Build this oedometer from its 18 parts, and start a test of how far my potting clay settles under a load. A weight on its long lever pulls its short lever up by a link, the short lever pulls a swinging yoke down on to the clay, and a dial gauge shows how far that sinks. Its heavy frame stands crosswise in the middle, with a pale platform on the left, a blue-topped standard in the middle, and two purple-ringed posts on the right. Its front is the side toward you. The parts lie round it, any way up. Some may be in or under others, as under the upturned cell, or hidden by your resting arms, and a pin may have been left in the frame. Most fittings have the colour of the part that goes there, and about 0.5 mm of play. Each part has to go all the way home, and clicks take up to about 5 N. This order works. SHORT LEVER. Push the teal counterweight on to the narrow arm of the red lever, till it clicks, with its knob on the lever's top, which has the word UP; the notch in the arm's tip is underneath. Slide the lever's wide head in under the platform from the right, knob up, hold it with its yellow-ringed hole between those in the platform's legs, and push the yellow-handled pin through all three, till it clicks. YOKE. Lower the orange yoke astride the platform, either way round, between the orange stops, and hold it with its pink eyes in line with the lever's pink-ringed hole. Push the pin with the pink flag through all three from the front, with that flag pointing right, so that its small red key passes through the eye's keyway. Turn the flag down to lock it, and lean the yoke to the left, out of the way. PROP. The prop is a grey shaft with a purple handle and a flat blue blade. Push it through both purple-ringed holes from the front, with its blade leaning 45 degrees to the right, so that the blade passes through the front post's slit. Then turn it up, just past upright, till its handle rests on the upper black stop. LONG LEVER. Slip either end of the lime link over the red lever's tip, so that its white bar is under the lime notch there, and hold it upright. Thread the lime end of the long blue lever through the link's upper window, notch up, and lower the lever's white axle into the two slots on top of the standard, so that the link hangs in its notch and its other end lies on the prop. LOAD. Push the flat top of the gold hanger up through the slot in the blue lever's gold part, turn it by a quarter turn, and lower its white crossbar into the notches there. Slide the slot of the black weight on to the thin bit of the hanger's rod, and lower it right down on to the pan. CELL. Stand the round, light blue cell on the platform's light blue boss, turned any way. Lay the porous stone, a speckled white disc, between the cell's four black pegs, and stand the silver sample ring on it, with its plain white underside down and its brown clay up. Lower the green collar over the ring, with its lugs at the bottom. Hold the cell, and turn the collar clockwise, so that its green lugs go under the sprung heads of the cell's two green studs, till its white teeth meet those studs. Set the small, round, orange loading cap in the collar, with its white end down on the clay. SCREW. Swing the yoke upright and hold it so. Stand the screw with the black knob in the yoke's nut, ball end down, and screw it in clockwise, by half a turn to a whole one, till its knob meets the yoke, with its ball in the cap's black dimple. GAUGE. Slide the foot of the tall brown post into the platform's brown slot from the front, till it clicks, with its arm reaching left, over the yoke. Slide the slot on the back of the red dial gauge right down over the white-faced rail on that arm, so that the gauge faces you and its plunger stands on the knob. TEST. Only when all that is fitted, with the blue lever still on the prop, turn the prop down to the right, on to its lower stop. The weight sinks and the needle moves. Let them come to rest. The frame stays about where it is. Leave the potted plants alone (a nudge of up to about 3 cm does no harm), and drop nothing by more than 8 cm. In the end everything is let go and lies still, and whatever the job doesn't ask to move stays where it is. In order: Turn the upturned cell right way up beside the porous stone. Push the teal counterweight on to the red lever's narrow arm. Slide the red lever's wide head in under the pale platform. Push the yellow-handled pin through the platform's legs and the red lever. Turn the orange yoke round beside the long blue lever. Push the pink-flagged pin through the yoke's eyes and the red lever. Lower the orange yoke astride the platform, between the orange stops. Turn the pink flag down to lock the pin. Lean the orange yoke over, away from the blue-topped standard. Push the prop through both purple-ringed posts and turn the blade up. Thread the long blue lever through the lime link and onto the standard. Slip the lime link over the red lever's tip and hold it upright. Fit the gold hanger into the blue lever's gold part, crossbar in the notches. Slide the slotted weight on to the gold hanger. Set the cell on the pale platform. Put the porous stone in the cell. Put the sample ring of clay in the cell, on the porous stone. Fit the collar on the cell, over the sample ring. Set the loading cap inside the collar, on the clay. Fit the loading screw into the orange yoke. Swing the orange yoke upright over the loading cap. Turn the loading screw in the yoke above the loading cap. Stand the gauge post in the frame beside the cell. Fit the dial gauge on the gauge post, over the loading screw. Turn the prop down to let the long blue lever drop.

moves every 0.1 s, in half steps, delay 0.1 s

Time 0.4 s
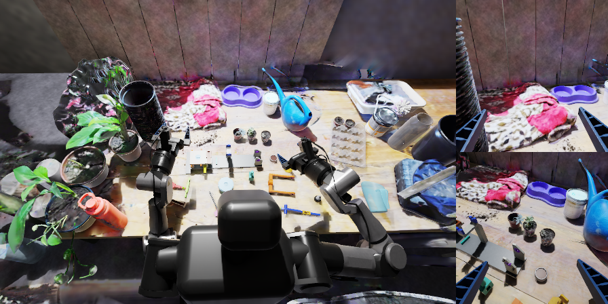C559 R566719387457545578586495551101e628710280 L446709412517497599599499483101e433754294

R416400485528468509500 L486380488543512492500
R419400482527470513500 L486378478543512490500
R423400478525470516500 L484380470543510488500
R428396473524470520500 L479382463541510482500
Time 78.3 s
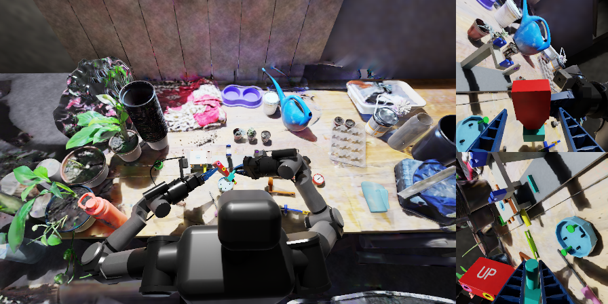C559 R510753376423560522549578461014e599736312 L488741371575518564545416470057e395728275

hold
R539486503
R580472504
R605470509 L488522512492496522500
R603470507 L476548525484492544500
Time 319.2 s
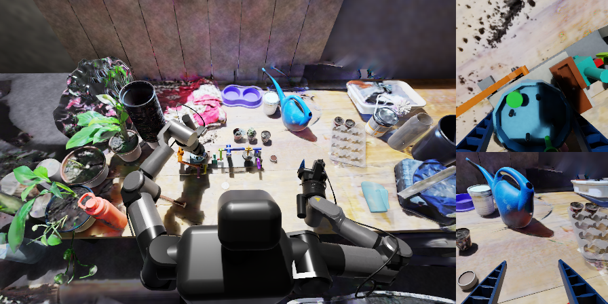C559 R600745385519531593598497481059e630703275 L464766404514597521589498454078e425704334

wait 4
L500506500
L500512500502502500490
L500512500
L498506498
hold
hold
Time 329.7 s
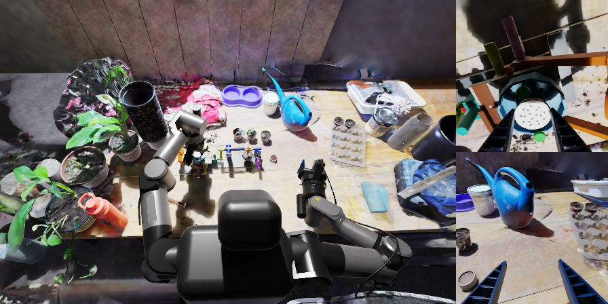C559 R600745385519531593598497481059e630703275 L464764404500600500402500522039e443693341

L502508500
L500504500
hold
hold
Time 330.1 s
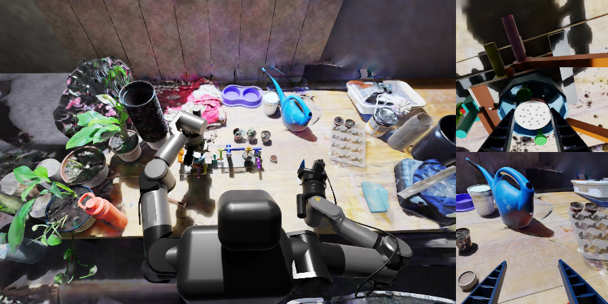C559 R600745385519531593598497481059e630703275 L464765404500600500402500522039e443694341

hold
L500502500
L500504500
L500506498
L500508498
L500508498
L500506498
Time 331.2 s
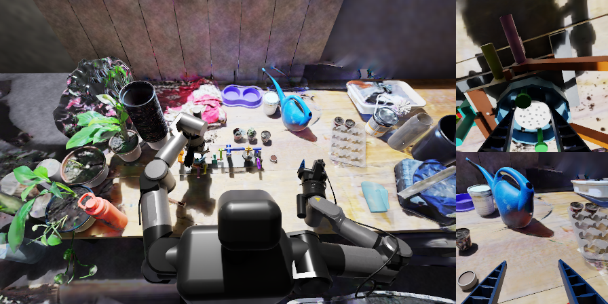C559 R600745385519531593598497481059e630703275 L464768404500600501402500522039e443695341

hold
hold
L500502498498500500514
L500502498498500500506
L500498500
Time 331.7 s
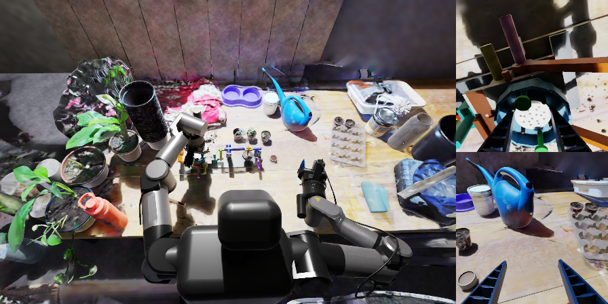C559 R600745385519531593598497481059e630703275 L464768404500600500402500522043e444695341

hold
hold
hold
hold
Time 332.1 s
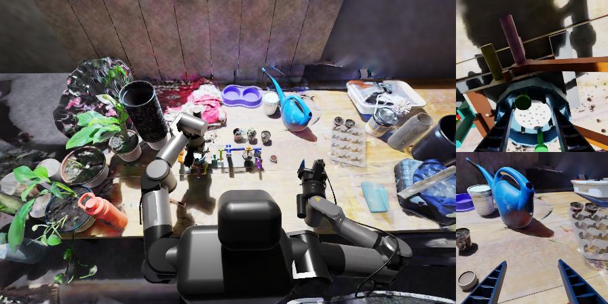C559 R600745385519531593598497481059e630704276 L464768404500600500402500522045e444695341

R467534520486494503500 L500492500
R432568541472488503500 L500482500
R414568554472484505500 L500464500
R413566559475484507500 L498452502
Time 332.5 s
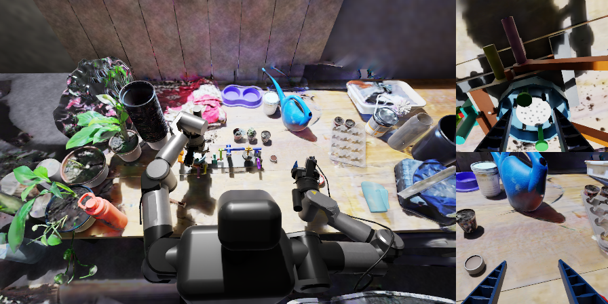C559 R592756390513545588599496487059e628709284 L464766404499600499402500522045e443694341

R415570556473486507500 L467442476499488494500
R413570557472486505500 L433436447498478488500
R415570556472486505500 L409442436496476489500
R414570554471486505500 L412448431496476491500
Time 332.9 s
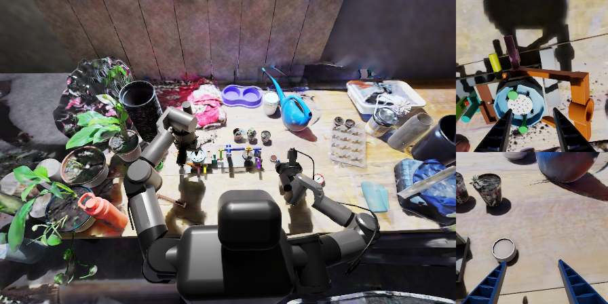C559 R575772400503564577600498498059e620719301 L456754397505600498401505511045e428689336

R449536534484492503500 L410464429496476491500
R483502515 L407480426496476489500
L404496422494474489500
L403502424494474491500e418476409
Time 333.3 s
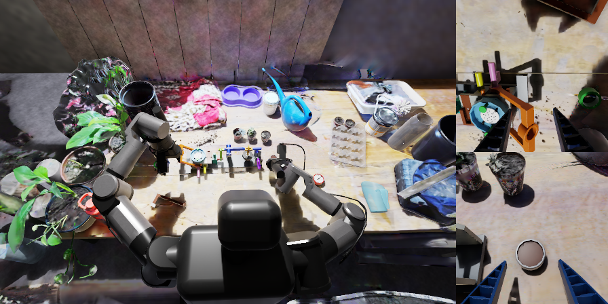C559 R566779405498571570600500503059e613722310 L437747381514599496401513493045e407686323

L443504456497486494500e457480445
L479504486
hold
hold
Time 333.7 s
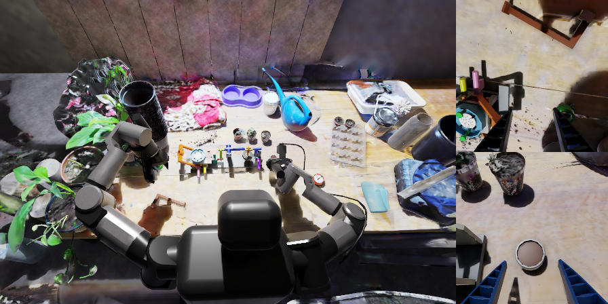C559 R566779406498571570600500503059e613722310 L428747374517598496403516484045e398683313

hold
R499508504496488501500
R498516511490476500500
R508522521493488497500
R505524529
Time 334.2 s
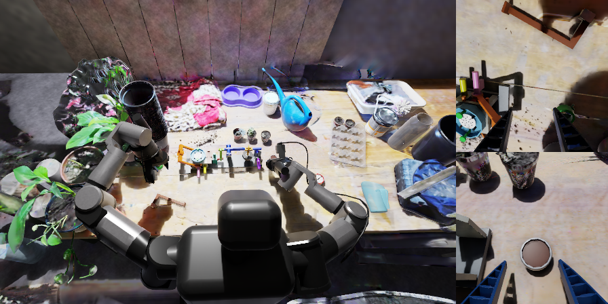C559 R565782407491574567599500513059e613721311 L428747374517598496403516485045e398683313

R495524519
R499516514
R499508508500500500460
R498502502500500500460
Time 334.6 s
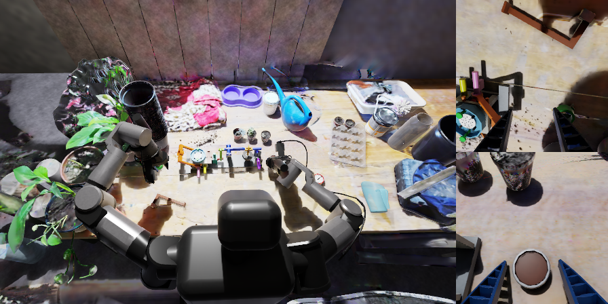C559 R565786411491574567599500513052e611722313 L428747374517598496403516485045e398683313

R500500500500498500460
R500500500500498500461
R502500500500500500461
R504500499500500500461
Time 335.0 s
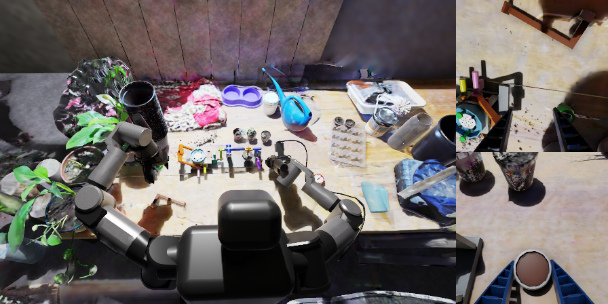C559 R565786411491574567599500514040e610722313 L428747374517598496403516485045e398683313

R504494499
R502488500
R500474500
R498462502
R499448504
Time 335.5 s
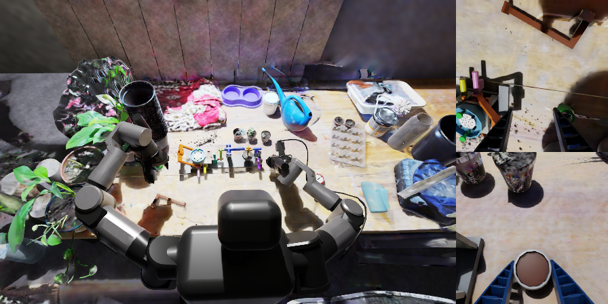C559 R565783411491574566599500514040e611720314 L428747374517598496403516485045e398683313

R498442502
R499462504
R498486502
hold
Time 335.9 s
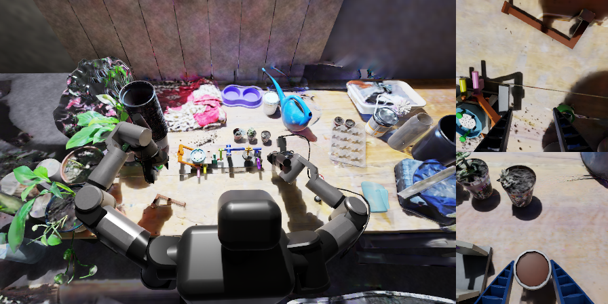C559 R565775411491574567599500514040e613716315 L428747374517598496403516485045e398683313

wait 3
R500450500497500507490
R500400500494500511490
R498366511498498511490
R489368508498498511490
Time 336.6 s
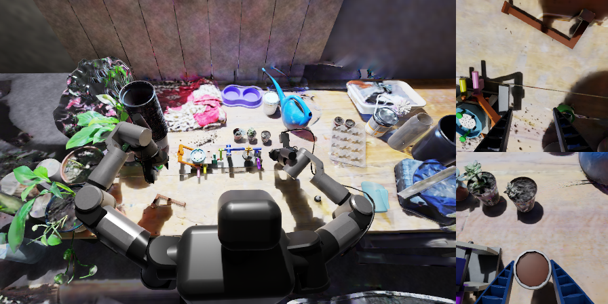C559 R565763410486576563599506514040e615710316 L428747374517598496403516485045e398683313

R462380505500498510490
R440390503499496508490
R404426499498494509490
R384454501498496509490
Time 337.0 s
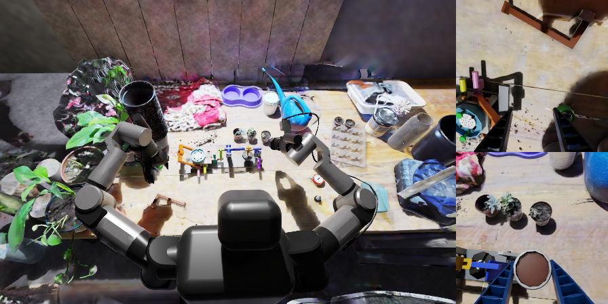C559 R557741410481577561598513515040e612702322 L428747374517598496403516485045e398683313

R373480495497494505490
R371488495498492502490
R371494493500492502490
R373496493500494502490
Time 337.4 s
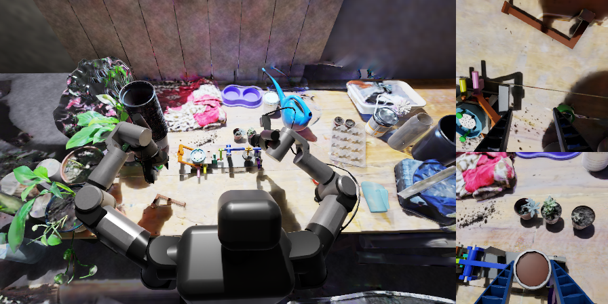C559 R532737409477578559597516517040e598703333 L428747374517598496403516485045e398683313

R372498491500492500490
R373498493500492498490
R373496493502494498490
R372496491504494497490
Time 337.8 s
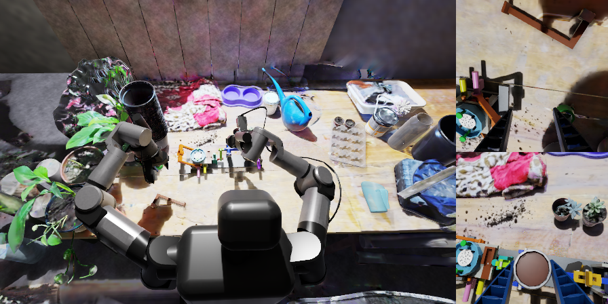C559 R507737408475578558596516521040e579703341 L428747374517598496403516485045e398683313

R374498489505492495490
R374500491505494493490
R376510490507494493490
R376518490509494494490
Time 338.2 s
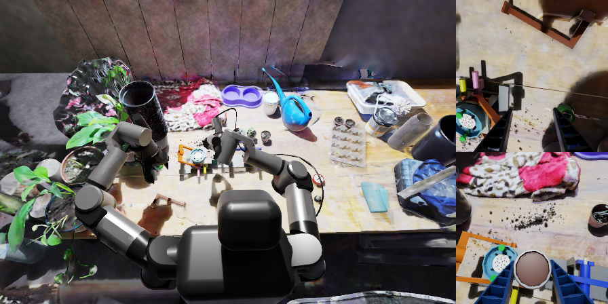C559 R482738407476577559596511525040e557702344 L428747374517598496403516485045e398683313

R405558491509496492490
R431590492511496492490
R466616494511496492490
R486624492513496492490e487546484
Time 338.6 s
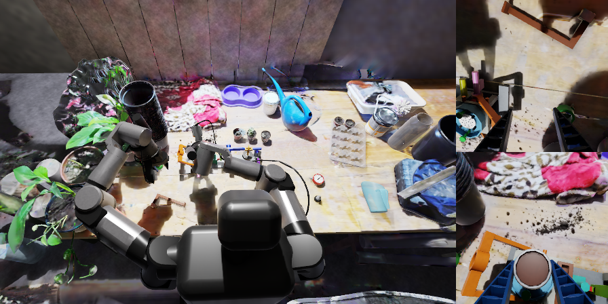C559 R465750406477572565596505528040e541705340 L428747374517598496403516485045e398683313

R499580494505498493490e495522493
R501526496
hold
R495500497
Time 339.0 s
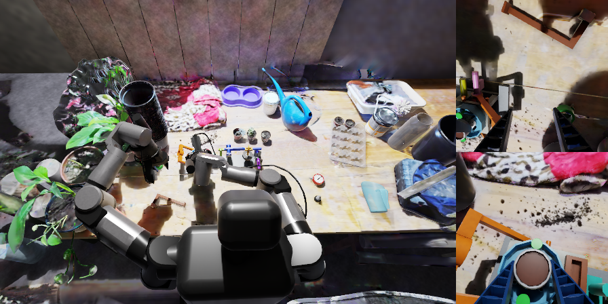C559 R464763406479571567596500529040e540710338 L428747374517598496403516485045e398683313

R495500497
R496500499
hold
hold
hold
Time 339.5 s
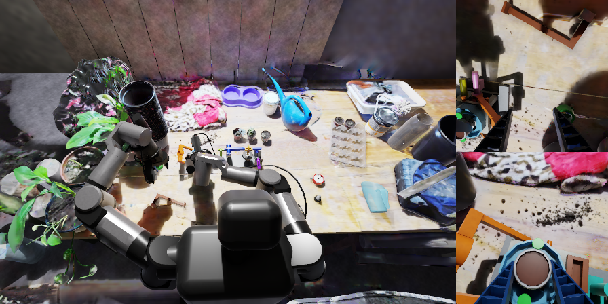C559 R464763405479571567595500530040e540710338 L428747374517598496403516485045e398683313

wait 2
R500504498
R500510498
R502508498
R504506499
R502504502
R504504501
